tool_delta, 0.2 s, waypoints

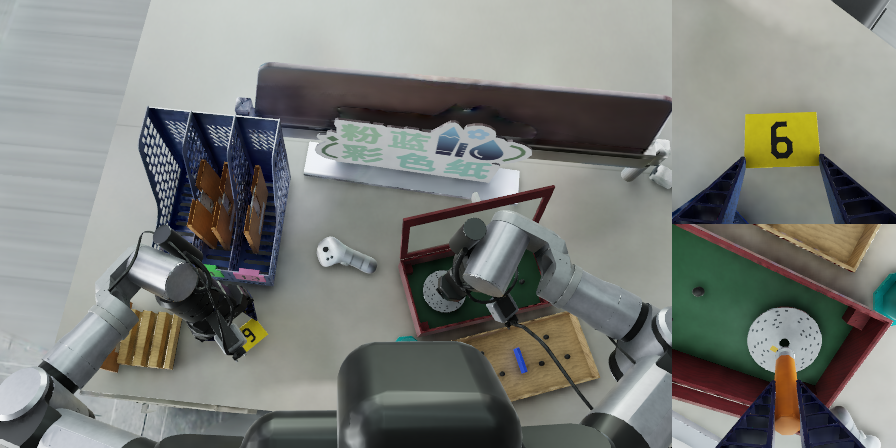R 226 1147 274, -1 100 2, -78 0 -62, 18. L -193 1188 193, 38 90 -22, -78 18 -60, 62. Camera 1255, 0 94 33, 100 0 0

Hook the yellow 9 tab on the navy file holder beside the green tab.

R500500500500500500482 L497507477504471521493
